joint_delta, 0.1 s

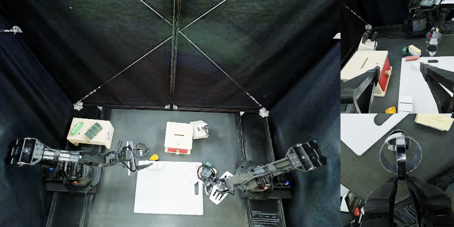R joints 18 -19 39 0 69 56, -81 -242 143, 0 0 -100, 80 -60 0, 11. L joints 5 -26 61 -11 -27 16, 55 93 231, 16 -97 -18, -98 -14 -10, 60. Camera -218 12 1255, 44 -1 -90, 3 -100 2

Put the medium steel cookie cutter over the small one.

R498517527500457499489
